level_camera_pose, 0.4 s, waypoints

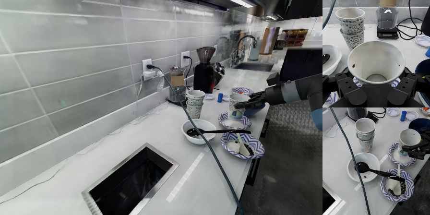R 351 293 543, -62 52 58, 68 0 73, 78. Camera 426, -3 48 88, 100 6 0
R588573386438552558568500573078

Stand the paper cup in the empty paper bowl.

R588581386438552559569500573078
